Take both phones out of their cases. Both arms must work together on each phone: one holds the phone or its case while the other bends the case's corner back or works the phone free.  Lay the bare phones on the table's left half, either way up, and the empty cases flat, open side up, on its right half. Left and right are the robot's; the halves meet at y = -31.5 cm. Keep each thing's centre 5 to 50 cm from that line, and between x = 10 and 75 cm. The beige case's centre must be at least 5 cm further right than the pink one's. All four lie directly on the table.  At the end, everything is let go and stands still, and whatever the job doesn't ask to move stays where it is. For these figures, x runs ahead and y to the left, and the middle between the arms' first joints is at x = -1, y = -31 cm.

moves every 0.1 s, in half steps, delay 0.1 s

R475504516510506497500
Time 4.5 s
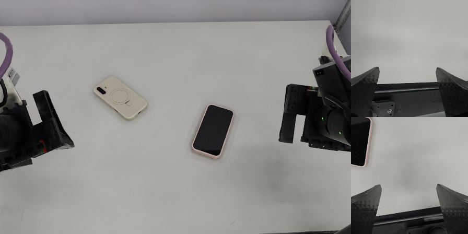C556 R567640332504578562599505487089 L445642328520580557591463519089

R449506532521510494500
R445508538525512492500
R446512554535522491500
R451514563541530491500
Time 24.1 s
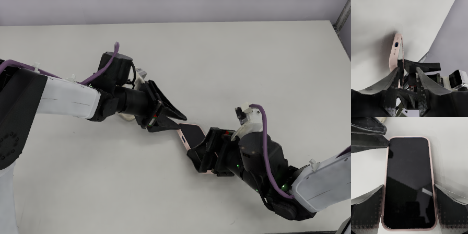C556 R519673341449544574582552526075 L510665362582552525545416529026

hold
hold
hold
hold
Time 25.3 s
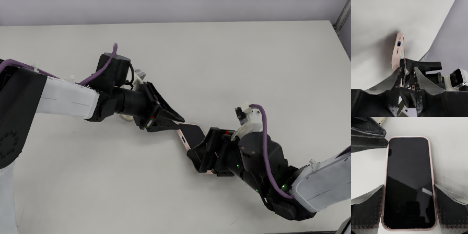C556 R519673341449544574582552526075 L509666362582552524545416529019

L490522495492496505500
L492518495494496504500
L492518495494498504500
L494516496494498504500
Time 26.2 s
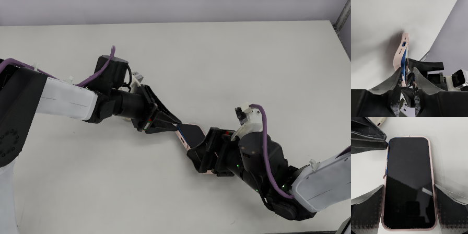C556 R519673341449544574582552526075 L508668361582553523545416531017

L498510498
L498506498
hold
hold
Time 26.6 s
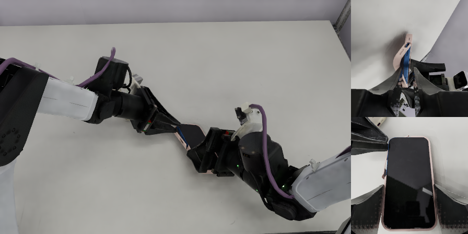C556 R519673341449544574582551526075 L507669361581554523546417532017

hold
hold
hold
L502496500
L502496500
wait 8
L500500500500500500506
L502504500500500500506
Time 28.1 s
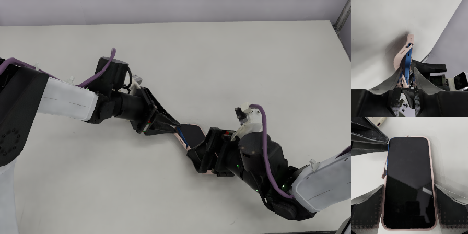C556 R519673341449544574582551526075 L507670361580555523546418533018

L506508500500500500508
L510508501
L514510503502502498500
L518510505504504498500
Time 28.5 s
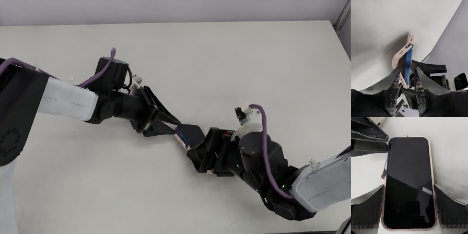C556 R519673341449544574582551526075 L507670361580555524547418533025

L524510506506504496495
L525508508508504497495
L525502508508504495500
L519498507506502494500
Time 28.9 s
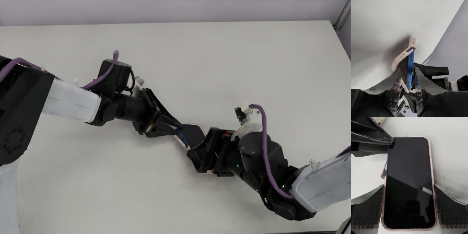C556 R519673341449544574582551526075 L508672362580555524547418531021

L514496507
L512498505
L510500503
L510500503
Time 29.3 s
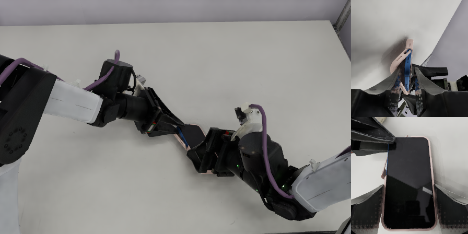C556 R519673341449544574582551526075 L509671362581554525546416530021

L508500501
L506500500
L506498500
L504496500
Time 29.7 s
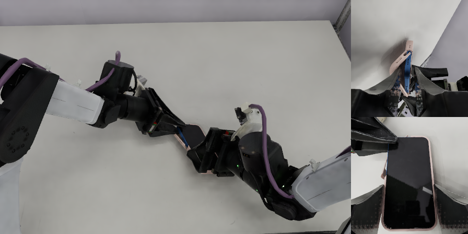C556 R519673341449544574582551526075 L510672362581553525546416530021

L504496500
L502496500
L502494500
L502494500
L502496500
L502496500
hold
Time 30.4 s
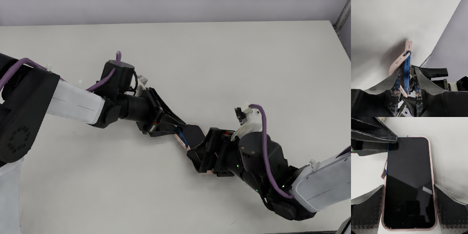C556 R519673341449544574582551526075 L510672362581553525546416529021

hold
hold
hold
hold
L500500498500500496479
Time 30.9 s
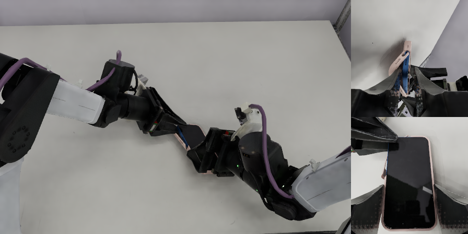C556 R519673341449544574582551526075 L510671363581552525545416529021

L500498500503500492479
L500496500503500492487
L502494500504498494493
L502492500502498494493
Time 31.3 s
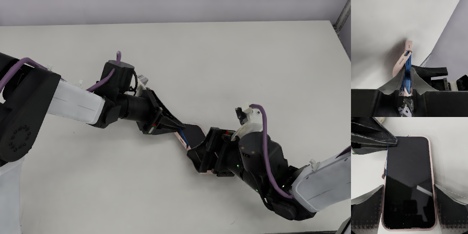C556 R519673341449544574582552525075 L510672362582552525545415528008

L504490502502498494493
R498502498 L508484505504500496493
R496506498 L512476507508502497493
R496506498 L515466509512504499493
R498504498 L521456514516508499493
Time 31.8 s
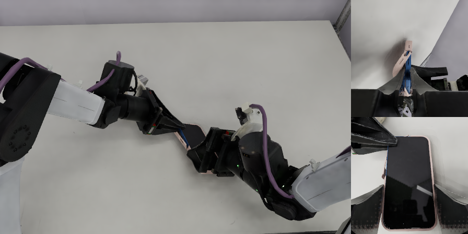C556 R519673341449544574582552525075 L510672363582552525545415528008

R498504498 L527446516518508499493
L531438518518508499493
L533430520518506497493
L534424523516504495493
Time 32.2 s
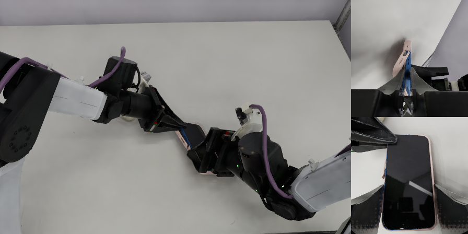C556 R519673341450544574582552525075 L512671363581554523549416525008

R496502498 L530422532517502491493
R496500498 L525418542517502489493
R494498498 L506428561513498489493
R496496498 L486440575509496491493
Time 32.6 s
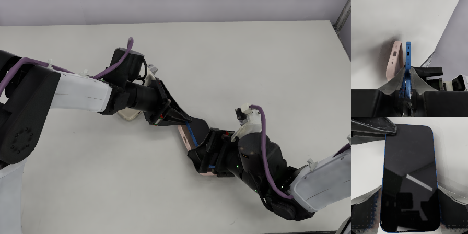C556 R519674342450545575582551524075 L515667365581554522550416522008

R496496498 L472456586503496490493
R496496498 L455478595497494492493
R498496500 L457490571494494496493
R498496500 L446482554496492496493
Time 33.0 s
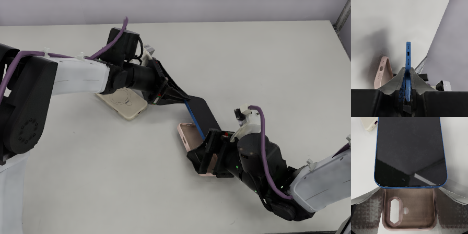C556 R519674341450545574582551525075 L512662379582551526546414522008

R502496502 L439466540498488498493
R502496502 L443456534502490496493
R502496502 L428452545504476496493
R502496502 L418448548506466498493
